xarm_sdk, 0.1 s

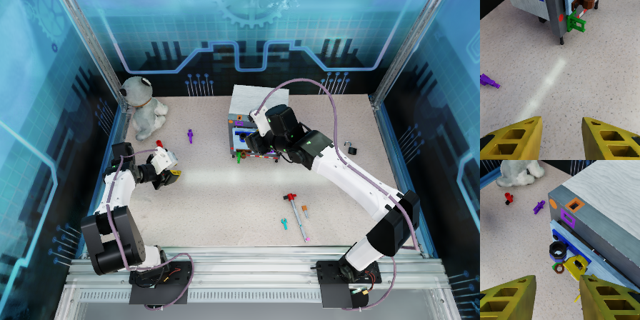R 356 -2 277, 60 50 -63, 63 -77 -1, 32. L 317 266 142, 47 -67 -58, -86 -50 -12, 31. Camera -151 34 984, 51 1 -86, 0 -100 -1
right.set_servo_cartesian([356.2, -2.1, 276.5, -179.5, -51.1, 39.0])
right.set_gripper_position(290)
left.set_servo_cartesian([317.3, 266.5, 141.6, -168.5, -53.9, -69.0])
left.set_gripper_position(280)

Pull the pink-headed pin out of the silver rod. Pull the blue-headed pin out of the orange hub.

right.set_servo_cartesian([325.5, -24.6, 241.1, -176.8, -39.9, 34.3])
right.set_gripper_position(282)
left.set_servo_cartesian([306.8, 283.5, 130.7, -171.7, -43.2, -67.1])
left.set_gripper_position(274)
